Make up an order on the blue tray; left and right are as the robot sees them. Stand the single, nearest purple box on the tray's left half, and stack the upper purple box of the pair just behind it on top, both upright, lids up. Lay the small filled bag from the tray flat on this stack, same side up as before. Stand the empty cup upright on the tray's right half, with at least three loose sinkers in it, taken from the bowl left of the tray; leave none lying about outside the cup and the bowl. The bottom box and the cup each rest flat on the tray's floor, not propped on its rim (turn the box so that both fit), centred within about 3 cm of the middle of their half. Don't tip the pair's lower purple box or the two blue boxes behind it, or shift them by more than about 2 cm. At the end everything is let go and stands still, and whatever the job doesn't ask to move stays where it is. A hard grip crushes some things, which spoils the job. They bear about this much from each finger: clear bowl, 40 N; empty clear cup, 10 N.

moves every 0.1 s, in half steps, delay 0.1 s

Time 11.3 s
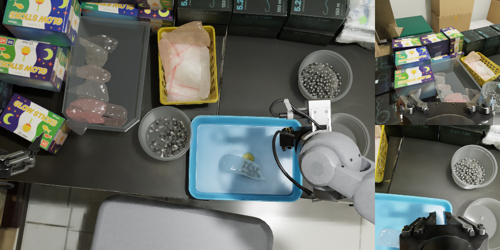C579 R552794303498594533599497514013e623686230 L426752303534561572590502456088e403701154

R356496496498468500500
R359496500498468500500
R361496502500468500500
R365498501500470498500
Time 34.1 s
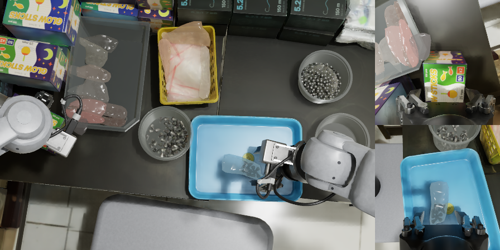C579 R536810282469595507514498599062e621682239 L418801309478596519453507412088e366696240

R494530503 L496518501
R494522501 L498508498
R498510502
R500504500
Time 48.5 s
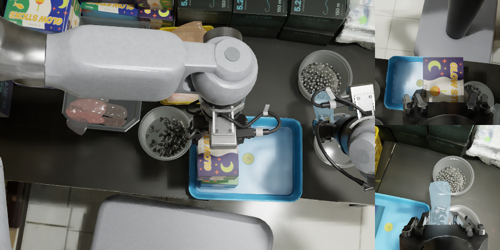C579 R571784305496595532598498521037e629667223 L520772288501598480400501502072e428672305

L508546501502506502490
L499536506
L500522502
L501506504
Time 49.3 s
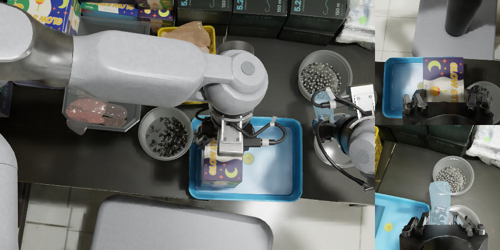C579 R571784305496595532598498521037e629667223 L521780287499598480400500505072e435672306

L501498504
L501498504
L501498504
L501498504
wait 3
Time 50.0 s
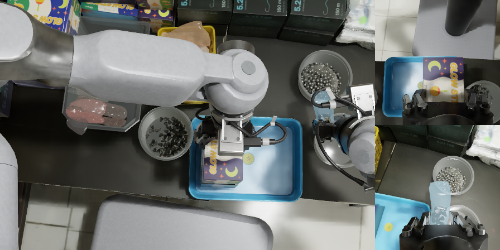C579 R571784305496595532598498521037e629667223 L521780288499598480400500504072e435671306

hold
L500500500500500500517
L500500500500500500517
L500500500500500500514
hold
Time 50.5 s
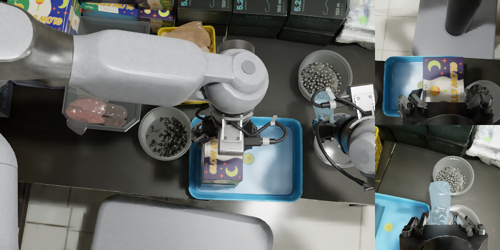C579 R571784305496595532598498521037e629667223 L521780288499598481400500504087e435671306

hold
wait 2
L500486498
L500470498
R492488497 L498444500
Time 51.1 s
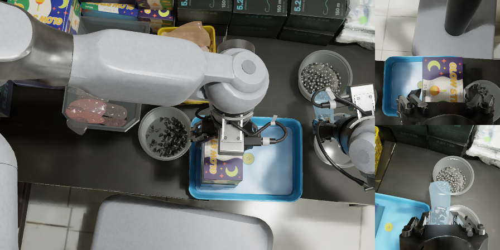C579 R571784305496595532598498521037e629667223 L521778288499598481400500504087e434670307

R483478494 L494428501500498500500
R460448487500502500490e499476508 L472442504500492498500e466444498
R445424481500504500490e499472510 L452464504500490498500e447448493
R416416476502504500490 L410484509500484502500
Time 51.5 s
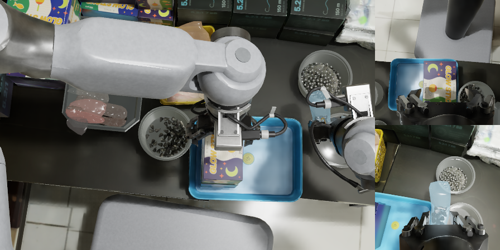C579 R566777303497595531598498518037e629665225 L518766288501598480400501501087e428662306

R401420470502506500490 L390490506500478500500
R382446463502506502490 L374494506500474500500
R376472459502506502490 L372492504500474500500
R373494450498506500490 L370492505498474500500
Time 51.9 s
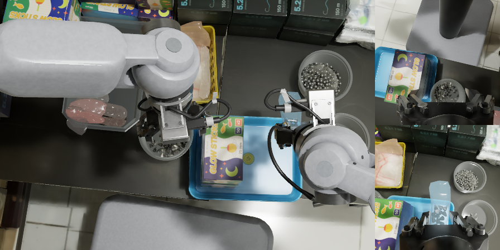C579 R543764296500595532599497510037e623665238 L492764291504598481402500482087e402657296

R375500454500506500490 L370492505500474500500
R396506461500506500490 L384494505500476500500
R417510466498504502490 L397494501498478500500
R453524480 L430496501500486500500
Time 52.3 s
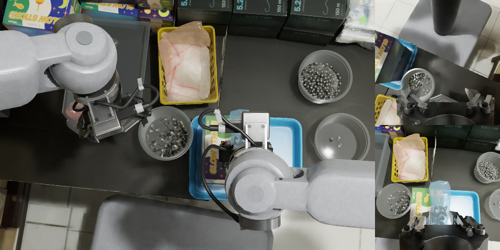C579 R523765290501595532600497505037e612670257 L470763293507598482406500467087e382656282

R479536491 L456496500500492500500
R495534495e481494523 L482498498e488486485
R498522496e483480522 L494500499e500484498
R504508503
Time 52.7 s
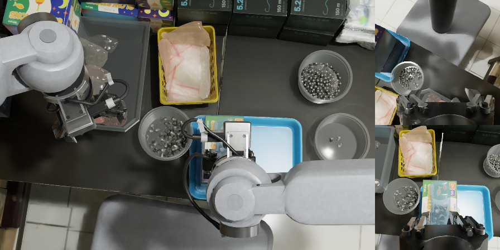C579 R518771287501595532600498505037e606673263 L462762294507598482408500461087e375654275

R502502502
hold
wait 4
R502500500500502498521
R502500500500502498521
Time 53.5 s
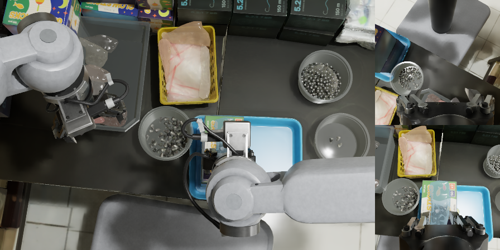C579 R518771288501595532600497504039e605672264 L462762294508598482408500461087e375653275

R500500500500500500518
R500500500500500500506
hold
hold
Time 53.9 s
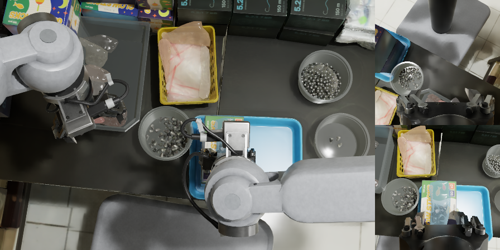C579 R518771288501595532600497504057e605671264 L462762294508598482408500462087e375653275

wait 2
R500484500
R500468500
R504452501
R512448500e513444492
R541464503500504502500e538444463
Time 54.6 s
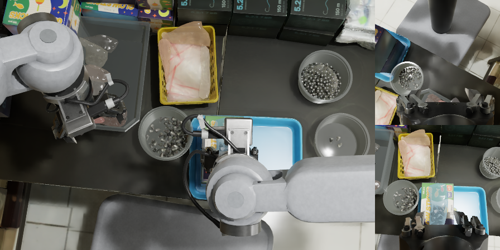C579 R519764287502595531600497504057e608668262 L462762294508598482408500462087e375653275

R567484505501506504500
R603500499499510504500
R621500501501512506500
R631512501499514506500
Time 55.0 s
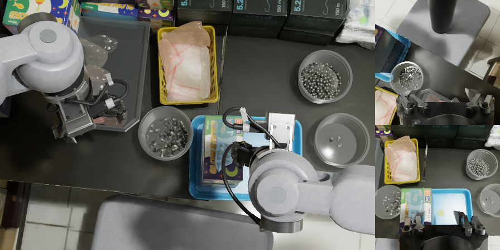C579 R539761289500595532600501497057e621660242 L462762294508598482408500462087e375653275

R631522501499512504500
R630540504499514504500
R626554504499514504500e521520380
R625564502499514504500e510520402
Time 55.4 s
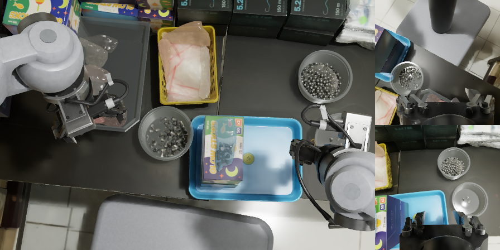C579 R565768290499595532599504490057e631659214 L462762294508598482408500462087e375653275

R625566502499514504500
R625564502499514504500
R623566498499514504500
R598572497498510502500
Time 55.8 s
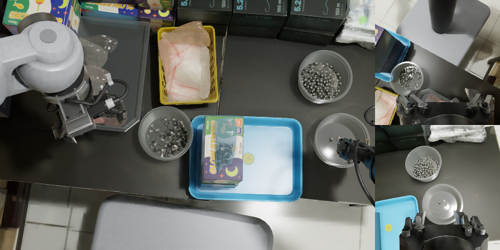C579 R589780292498595532598509481057e632662202 L462762294508598482408500462087e375653275

R572578497498508500500
R536564497
R516548496
R502526498
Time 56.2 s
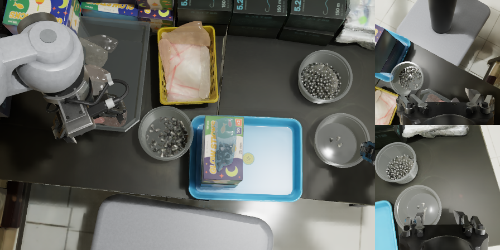C579 R598793292499595532597509478057e632663204 L462762294508598482408500462087e375653275

R501510496
hold
hold
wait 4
R499520504500500500460
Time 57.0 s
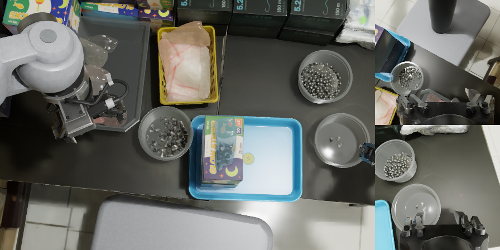C579 R598794292499595532597509478057e631664207 L462762294508598482408500462087e375653275

R497538510500500500460
R500554514500500500470
R502560518500500500488
R504552514
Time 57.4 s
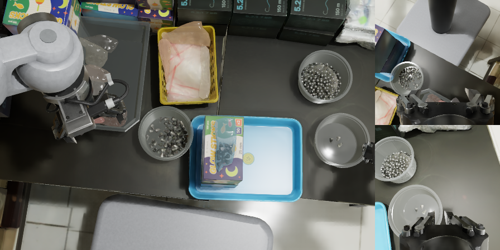C579 R598802295498595532597509478018e631666212 L462762294508598482408500462087e375653275

R503538510
R503518506
R500506500
hold
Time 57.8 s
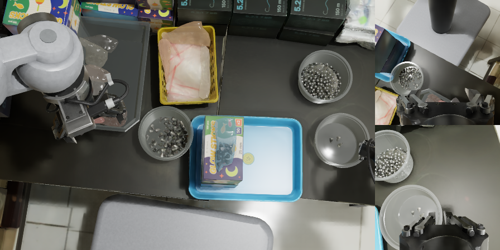C579 R598808296499595532597509478016e630669218 L462762294508598482408500462087e375653275

hold
hold
R500500500500500500489
R500500500500500500489
R500500500500500500494
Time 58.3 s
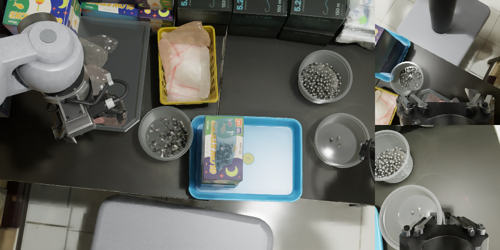C579 R598808296499595532597509478007e630669218 L462762294508598482408500462087e375653275

hold
hold
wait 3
R500484500
R500468500
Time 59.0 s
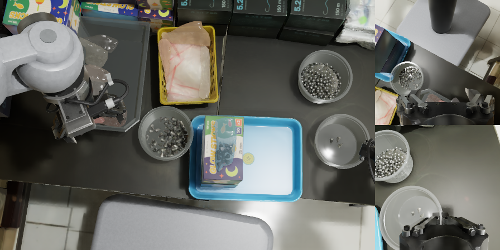C579 R598808296498595532597509478003e630669217 L462762294508598482408500462087e375653275

R496442501
R488424504
R460442499
R435466494
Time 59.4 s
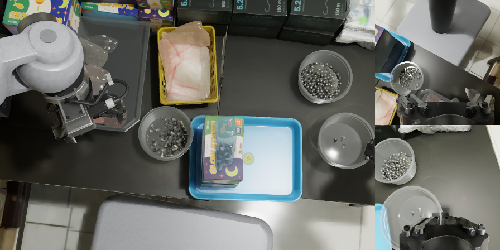C579 R596797295500595532597508477003e631666212 L462762294508598482408500462087e375653275

R405486480
R388492478e495526523
R377498471e492534533
R379498471
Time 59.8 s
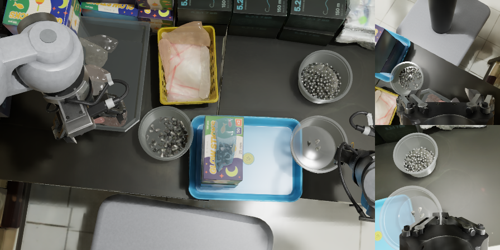C579 R576795291500595532597508477003e630669216 L462762294508598482408500462087e375653275

R394502475
R413504479
R450524486
R473544493
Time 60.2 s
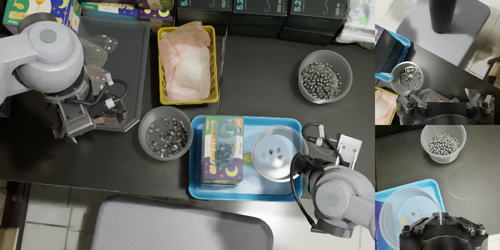C579 R560796287499595532597509478003e628674224 L462762294508598482408500462087e375653275

R496552497e489538509
R502550498e490536503
R504534501
R502520504
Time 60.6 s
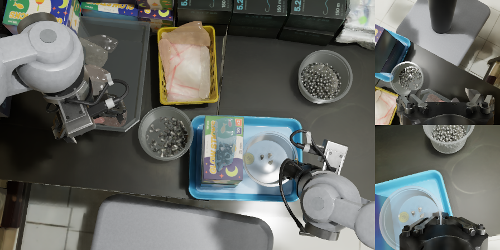C579 R558807286498595531597509478003e625681228 L462762294508598482408500462087e375653275

R501508506
hold
hold
hold
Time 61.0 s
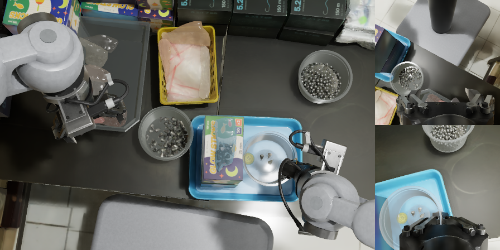C579 R558808286499595532597509478003e625682228 L462762294508598482408500462087e375653275

R500500502500500500521
R502500500500500500521
R500500500500500500515
R500500500500500500505
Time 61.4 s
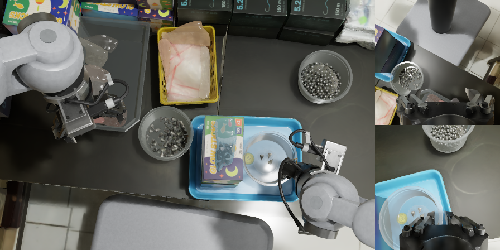C579 R558808287498595532597509478023e625682228 L462762294508598482408500462087e375653275

hold
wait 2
R501484496
R501468490
R503438479
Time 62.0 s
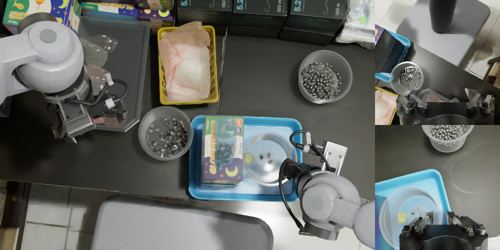C579 R558806286499595531597509478024e626680227 L462762294508598482408500462087e375653275

R504416471
R524418467
R542430464
R543454472e513464414
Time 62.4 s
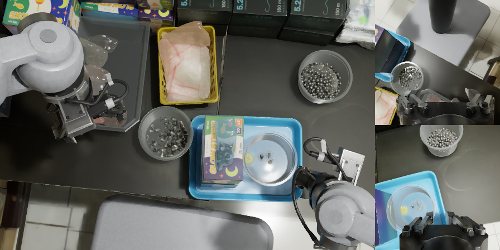C579 R563792280499595531597508478024e630672215 L462762294508598482408500462087e375653275

R528472482e506478439
R511486491
R501494496
R496498499
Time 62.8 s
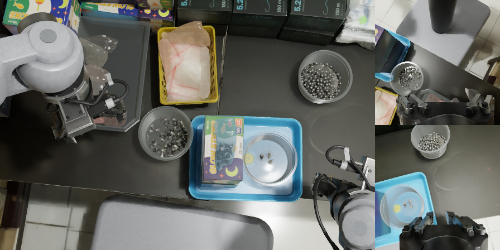C579 R568787276499595532597509478024e631667204 L462762294508598482408500462087e375653275

hold
hold
hold
hold
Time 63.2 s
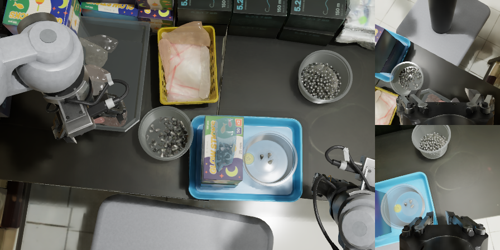C579 R568787276499595532597509478024e631667204 L462762294508598482408500462087e375653275

hold
hold
hold
hold
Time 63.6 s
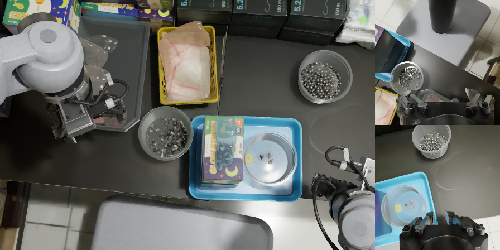C579 R568787276499595532597509478024e631667204 L462762294508598482408500462087e375653275

hold
hold
hold
hold
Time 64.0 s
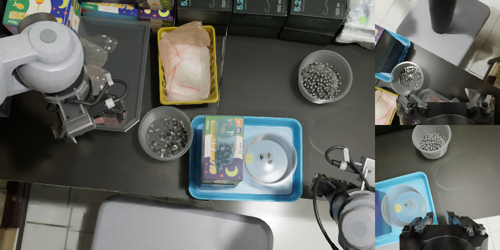C579 R568787276499595532597509478024e631667204 L462762294508598482408500462087e375653275

done
